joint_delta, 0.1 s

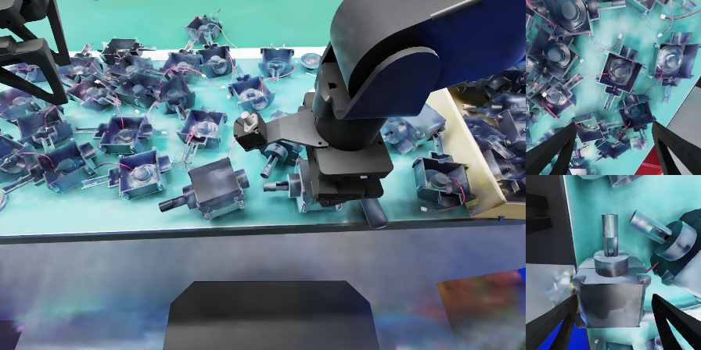R joints -109 22 114 -130 -97 -9 66, 373 -53 55, 1 1 -100, 100 6 1, 75. L joints 121 -60 -119 110 100 -25 -83, 470 277 130, 0 -1 -100, -94 -34 0, 76. Torso joints 180. Base. Camera 219 27 316, 51 -1 -86, 0 -100 0

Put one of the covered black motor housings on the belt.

R505500503500506498497501 L500500500500500500500501 B500500500
